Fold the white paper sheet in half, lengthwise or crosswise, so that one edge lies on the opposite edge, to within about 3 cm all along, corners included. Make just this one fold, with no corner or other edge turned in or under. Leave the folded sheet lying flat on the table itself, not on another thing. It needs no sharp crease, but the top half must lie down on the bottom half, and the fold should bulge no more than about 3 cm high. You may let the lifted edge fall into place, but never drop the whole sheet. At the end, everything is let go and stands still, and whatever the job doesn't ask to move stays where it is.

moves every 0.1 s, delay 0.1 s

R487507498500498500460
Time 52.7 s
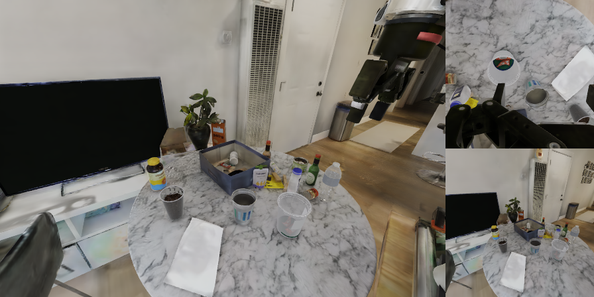C528 R571532336488599501412490453088e679476269

R474515495500495499460
R462521493500493499460
R467518493500494499470
R465518493499493499479
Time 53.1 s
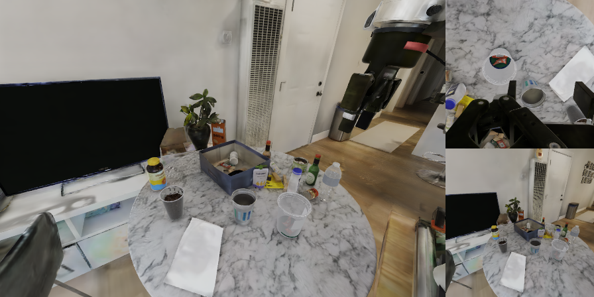C528 R566536335489599502414491450061e676473271

R462517493499493500489
R456519491499491500500
R465514492498493500500
R463516492498493500500
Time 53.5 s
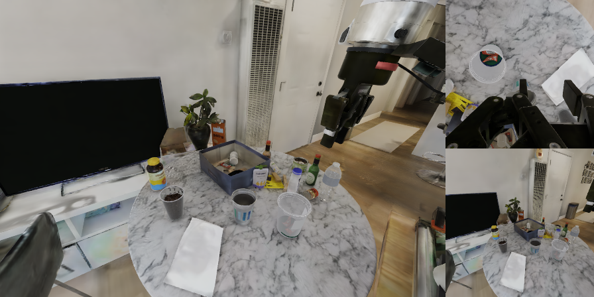C528 R556543334490599502417493444044e669469276

R461517492498492500500
R456520491499491500500
R465515492499493500500
R464517493499493499500
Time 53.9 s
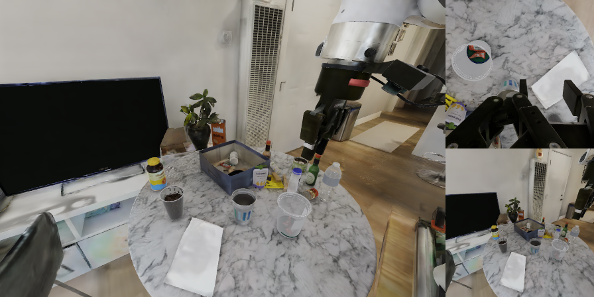C528 R547549332491600501421493439044e662466282

R462518495500492499500
R458521495500491499500
R467516497500493499500
R465518497500493499500
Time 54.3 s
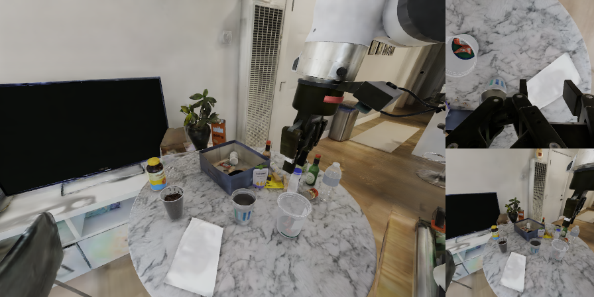C528 R537555330491600500425493434044e653463288

R463520498501493499500
R458523497501492499500
R467518498500494499500
R465519498500495499500
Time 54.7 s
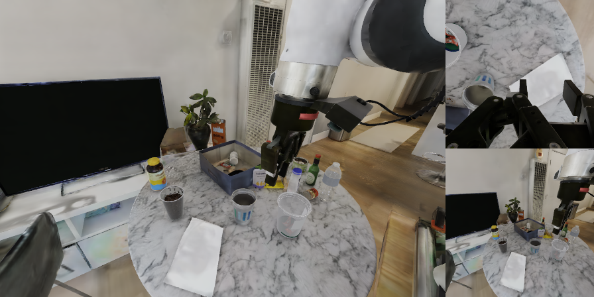C528 R528561328492600499431494428044e644463296

R463520499500494499500
R458524497501494499500
R466519498501496499500
R465521498500496499500
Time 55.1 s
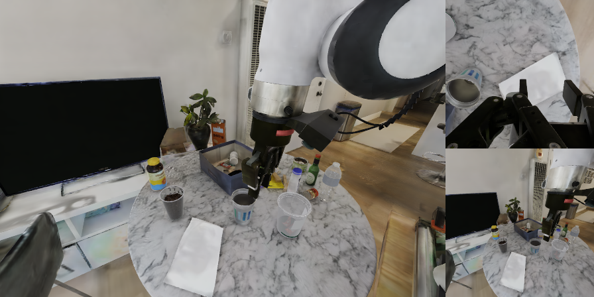C528 R519568327494600499436496423044e635463304

R463522498500495499500
R459525497500494500500
R466520497500495500500
R465523496500495500500
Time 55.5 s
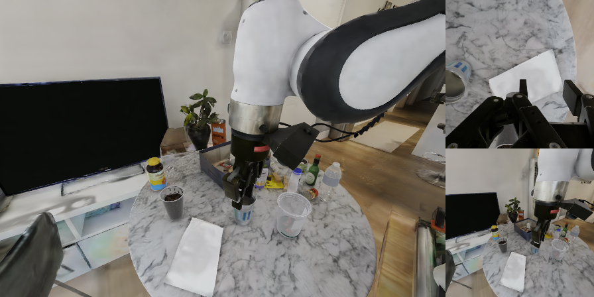C528 R510575326495600499441497419044e625466312

R464525495500495500500
R460528493500494499500
R468522494500496500500
R466525495500495500500
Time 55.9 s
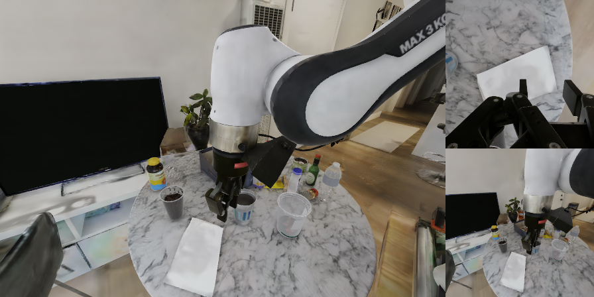C528 R502582324496600499447497415044e616471319

R465527497501495500500
R462531497501494499500
R469524498501496499500
R469528498501496499500
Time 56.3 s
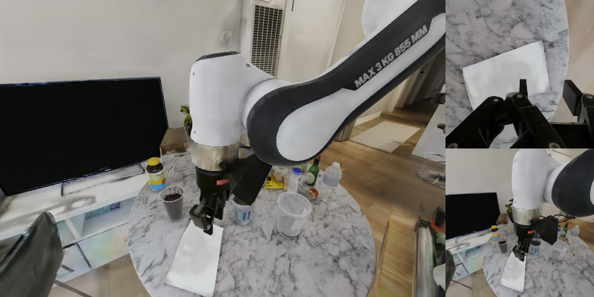C528 R494590323497600498452497412044e607478324

R469530499501495499500
R467534499502494499500
R474526500502495499500
R474530500502494499500
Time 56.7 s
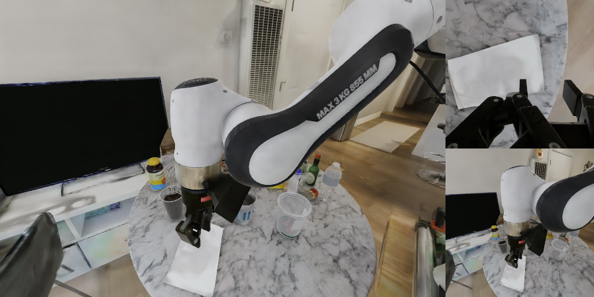C528 R487600321498600498457497410044e598485327

R474532501502493499500
R473534501502492499500
R477529501502494499500
R480527502502494499500
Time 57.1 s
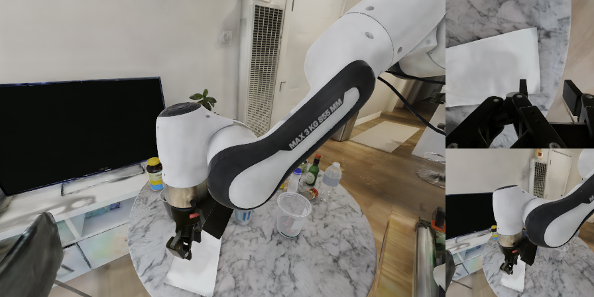C528 R481609320499600498462498407044e591493329

R484523503502495499500
R486520504502495500500
R488517504502495500500
R490514504502496500500
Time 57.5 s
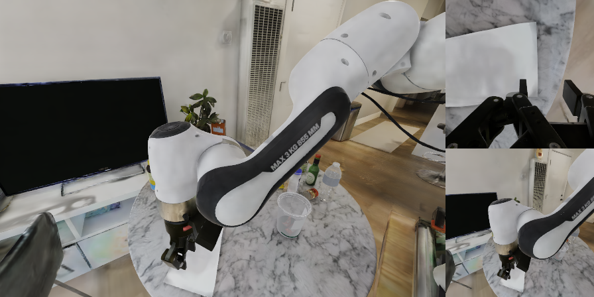C528 R477617320500600498466498406044e586500329

R490511504502496500500
R491509504502496500500
R491508504503497500500
R492508504503497500500
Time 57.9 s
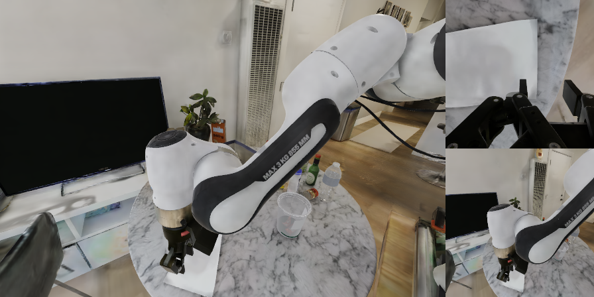C528 R476621320500600498468498405044e584504329

R493508504503497500500
R494505504502497500500
R495503504502498500500
R496500505502498500500
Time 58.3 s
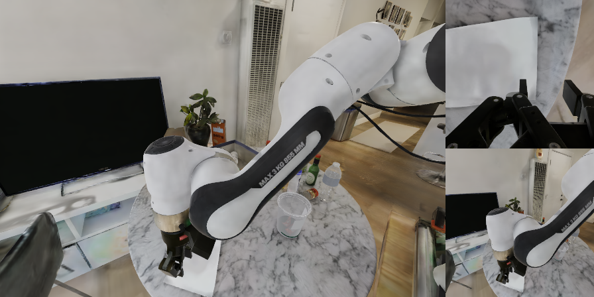C528 R475624319501600498470498405044e582506329

R496499505503498500500
R497498505503498500500
R497498504503498500500
R498499503
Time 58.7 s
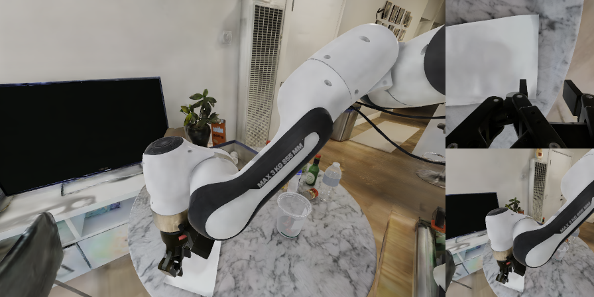C528 R474624320500600499471499404044e582506329

R500499502
R501500502
R502500502
R502499501
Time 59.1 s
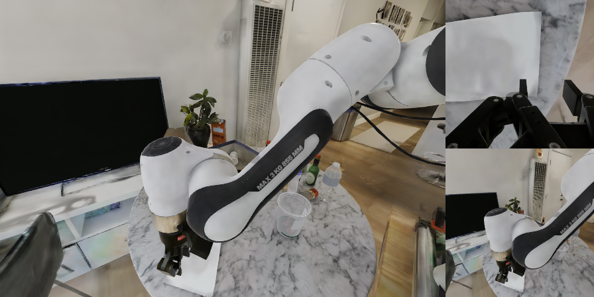C528 R473624320500600500472500404044e581506328

R501499501
hold
hold
R500515499
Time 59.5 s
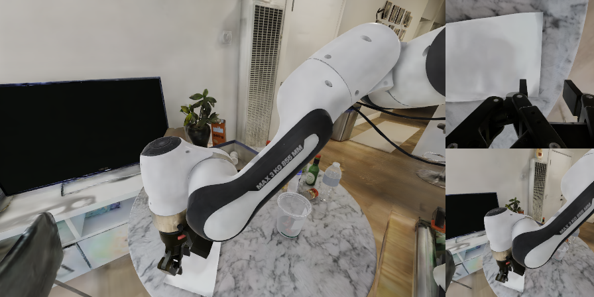C528 R474623321501600501472501404044e581507328

R499530498499501500500
R498544498
R496538498
R493538498499502502500
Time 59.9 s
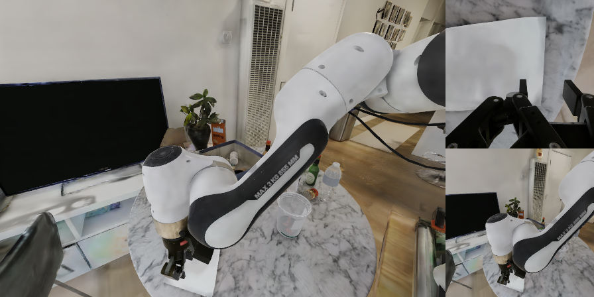C528 R475630321503600500472501404044e580509328

R492535498500502503500
R491532498500503503500
R491530497500503503500
R492525497500503503500
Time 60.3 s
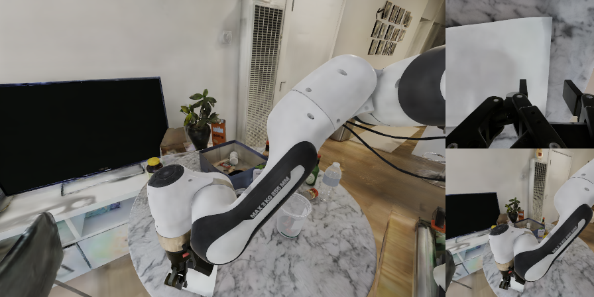C528 R475641321503600500472501404044e577515328

R492519498500503503500
R492515498500503503500
R492513499500503503500
R493512498500503503500
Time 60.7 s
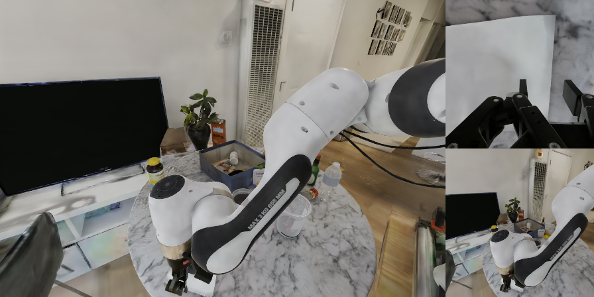C528 R475646321503600501472501404044e576519328

R494513498499503503500
R494512498499503503500
R494511498499503502500
R494510499500503502500
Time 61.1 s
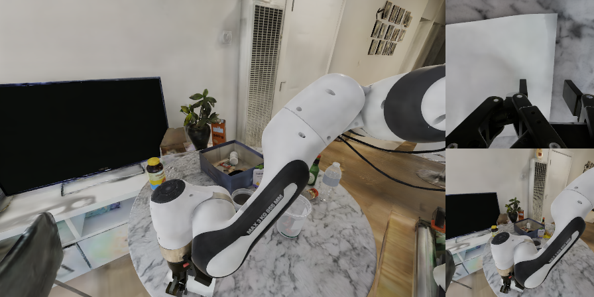C528 R475649320503600500472501404044e575521328

R494508498500503502460
R495506498500502502460
R495504498500502503460
R495503499500503503469
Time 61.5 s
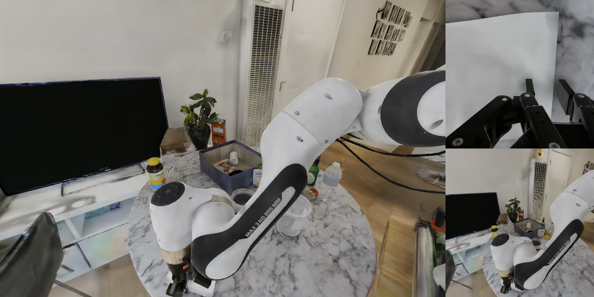C528 R474650320503600500472501404027e575523327

R495503499500503503478
R496503499500503502488
R497503498500502502491
R498502498500501501491
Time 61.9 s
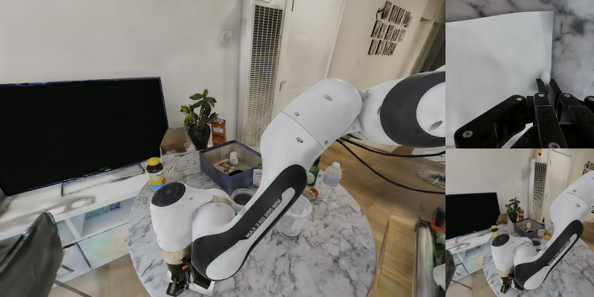C528 R474651321501600500470501405009e575523327

R499501499500501501491
hold
hold
hold
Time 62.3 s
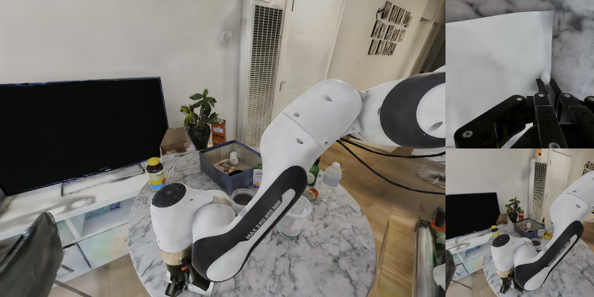C528 R473651320500600501469501405009e574523327

hold
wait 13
R503477504
R504453507
R507434519
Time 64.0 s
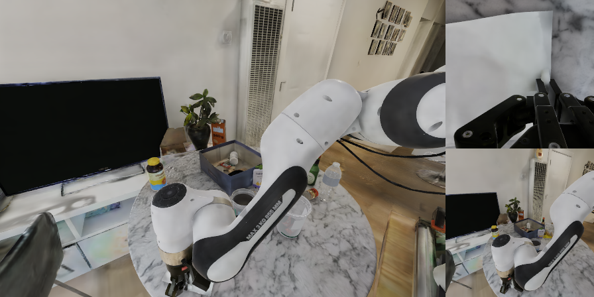C528 R473650320500600501469501405009e575522328

R512420528
R520422540498500498491
R526429547497499497491
R528448547497498497491
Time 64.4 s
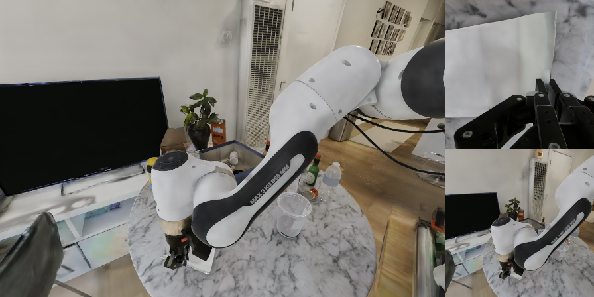C528 R473632330498600503468502405009e580511330

R527463544497498497491
R524474538497498497491
R521485535497498498491
R519492535497497498491
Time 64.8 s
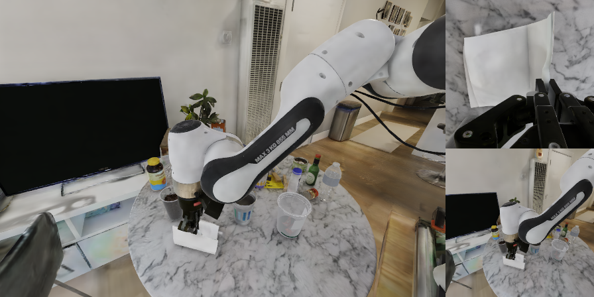C528 R479623346499600503467502406009e587503336

R518496535497497498491
R516504534497498499491
R513510534497498500491
R510515531497498500491
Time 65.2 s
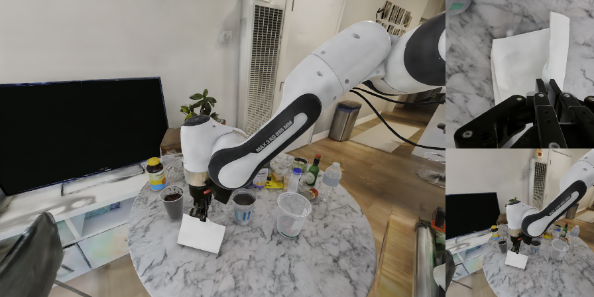C528 R486624359501600503468503405009e589503340

R506524527497498501491
R502530523497498501491
R499532520497498502491
R495521513497498502491
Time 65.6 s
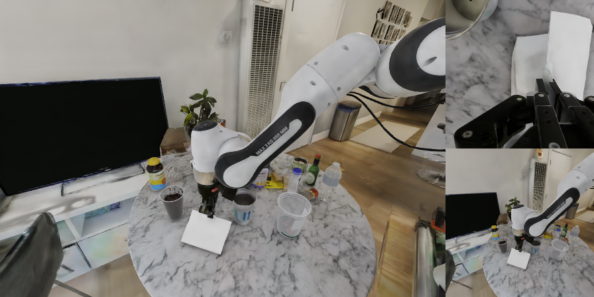C528 R491633367502600502468503405009e590506344

R492518510497498502491
R490515508498498502491
R489514508498498502491
R489514508499498502491
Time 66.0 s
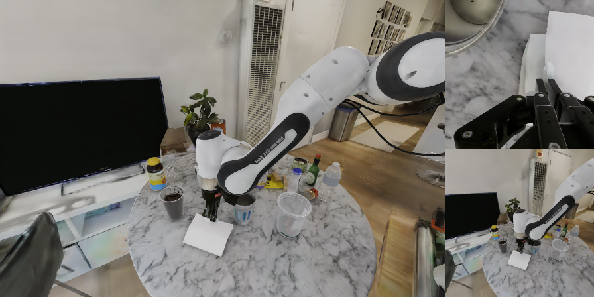C528 R492640370502600501468502405009e589510346

R489511507
R489509506
R488507505
R488506505
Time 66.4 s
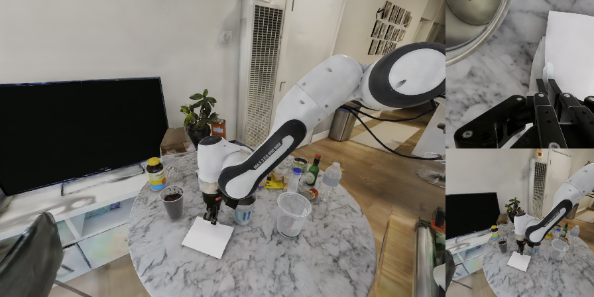C528 R493645371502600500467501405009e588513347

R488506505
R488506505
R488504505
R488501504500498501526
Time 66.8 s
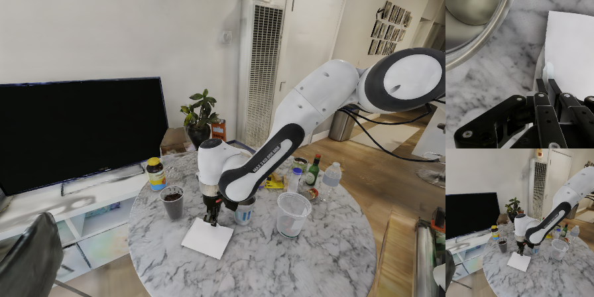C528 R493648371501600500467501405009e587515348

R488499504500498501526
R488497504500497501525
R489496504500497501516
R489496504500498501507
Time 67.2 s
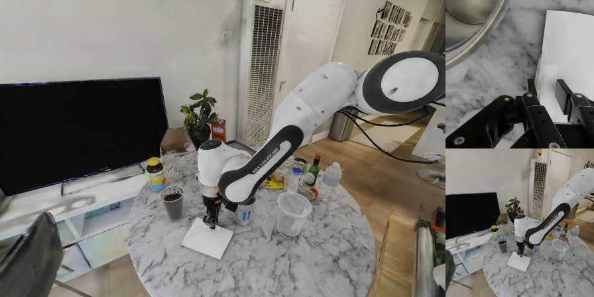C528 R492648371501600500468500405032e587516348

R491497503
R495499501
hold
hold
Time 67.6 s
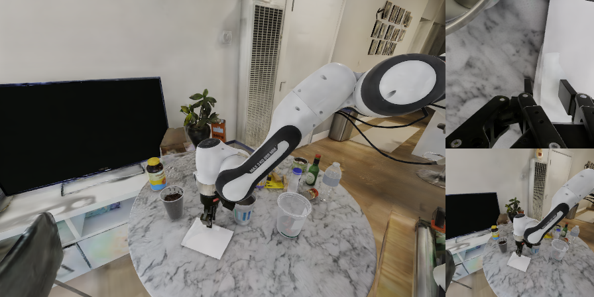C528 R490648372499600501469501405035e586517348

R502500499
R501499499
R501499498
R501499498
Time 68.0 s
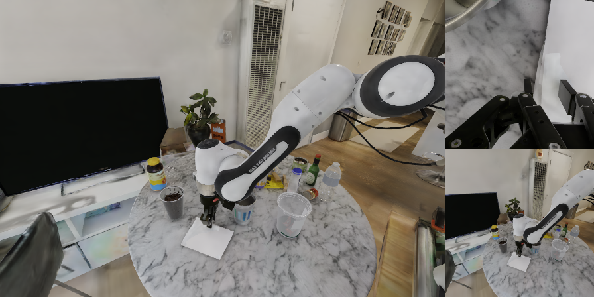C528 R490648373500600501469501405035e586518348

R501499498
hold
hold
hold
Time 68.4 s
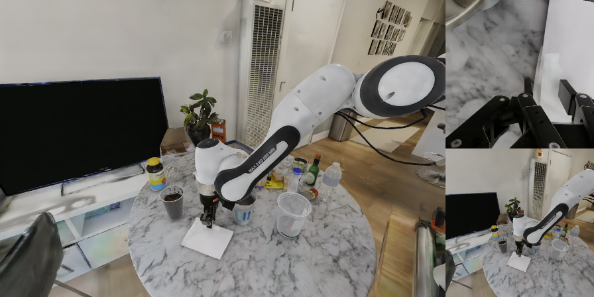C528 R490648372500600500469500405035e586518348

hold
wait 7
R501478500500499500540
R501457500500500500540
R501435496500500500540
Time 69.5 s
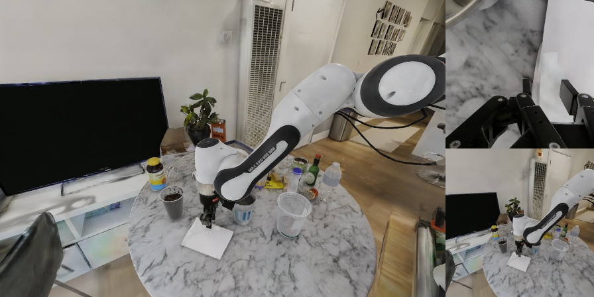C528 R489646372500600500469500405042e587516347

R502422493500500500540
R503418485500500499532
R503421479500500499523
R505447483500500499514
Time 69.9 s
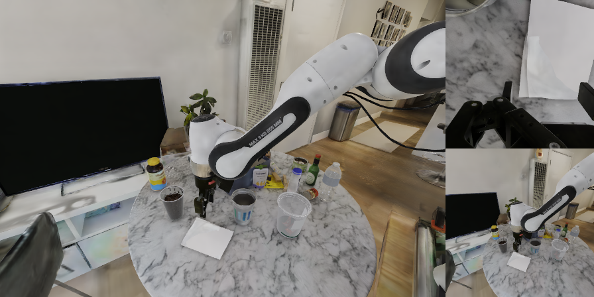C528 R486625369500600500469500405078e590505344

R507472491501500500505
R508493498
R507504502
R504505504
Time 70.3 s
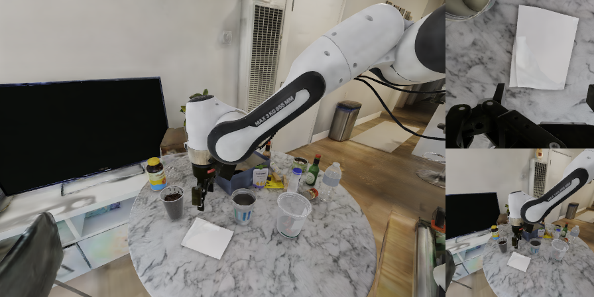C528 R487613365501600500471500404088e593498341

R501502505
R499500505
R498500504
R498500502
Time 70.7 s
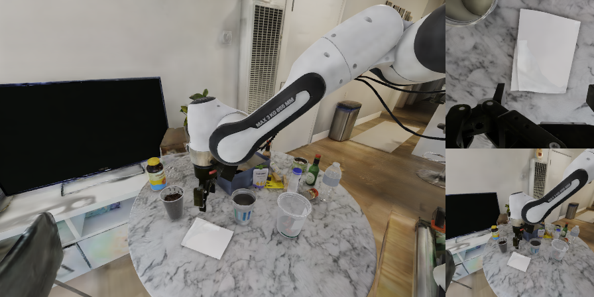C528 R488614366501600500470500405088e594498341

hold
hold
hold
hold
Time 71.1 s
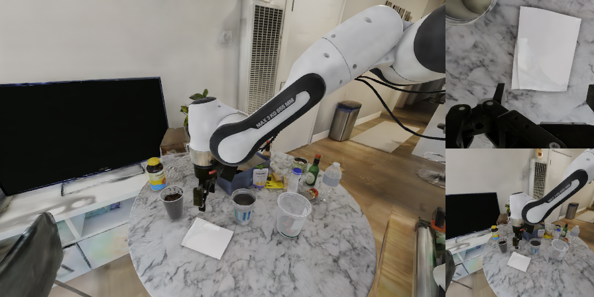C528 R488615366500600500469500405088e594498341

hold
hold
hold
hold
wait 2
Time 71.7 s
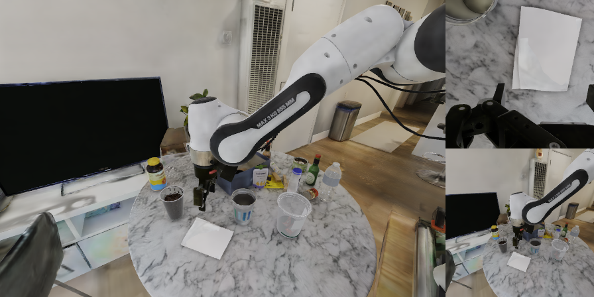C528 R488614366500600500469500405088e594498341

hold
hold
hold
hold
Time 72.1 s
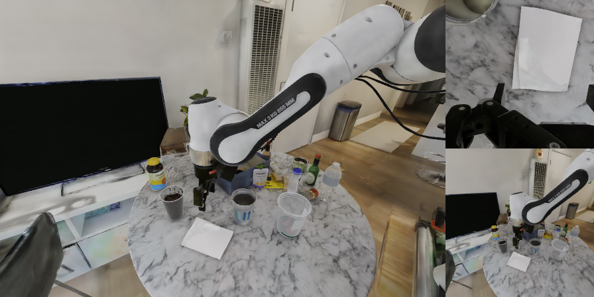C528 R488614366500600500469500405088e594498341

done
